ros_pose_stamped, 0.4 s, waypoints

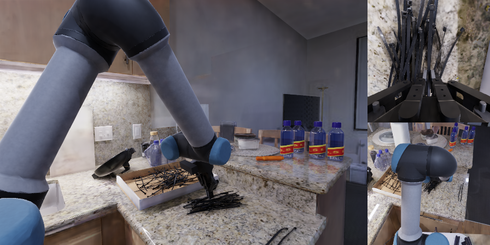R 586 146 33, 22 -5 -97, 24 97 0, 4. Camera 44 -297 365, 68 73 -7, 73 -68 -2
pose: {position: {x: 0.5857, y: 0.1459, z: 0.0325}, orientation: {x: 0.123, y: 0.986, z: -0.012, w: 0.112}}
gripper: {position: 0.0042}

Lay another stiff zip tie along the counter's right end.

pose: {position: {x: 0.5830, y: 0.1405, z: 0.0635}, orientation: {x: 0.123, y: 0.986, z: -0.012, w: 0.111}}
gripper: {position: 0.0000}
